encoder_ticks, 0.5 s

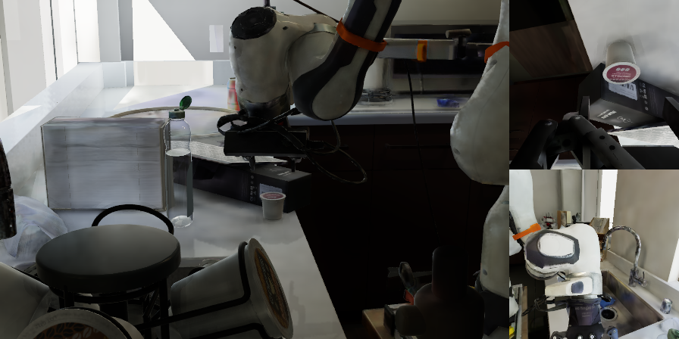R joints -62 1 1 -141 -68 152 105, 228 -499 119, -19 -56 -81, 96 -29 -2, 72. Camera 437 719 463, -14 -95 -27, -99 14 0
1346,2059,2061,445,1277,3773,3245,72

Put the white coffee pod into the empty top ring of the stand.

1330,2170,2033,506,1186,3831,3317,73
